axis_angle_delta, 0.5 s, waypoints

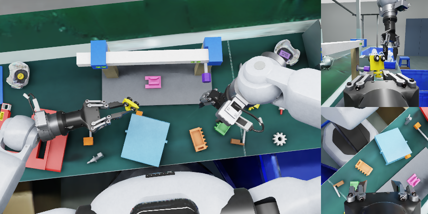R 262 -155 239, -5 27 -96, 68 72 17, 59. L 300 69 252, 13 -99 -7, -99 -14 7, 20. Camera 120 -3 1273, 17 -2 -99, -11 -99 0

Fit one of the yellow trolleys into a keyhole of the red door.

right position: -1.1 8.7 6.2; rotation: 0.50 0.44 -0.75 9.2; gripper: 6.0
left position: -3.6 -6.3 -0.3; rotation: 0.31 0.23 -0.92 13.3; gripper: 1.3
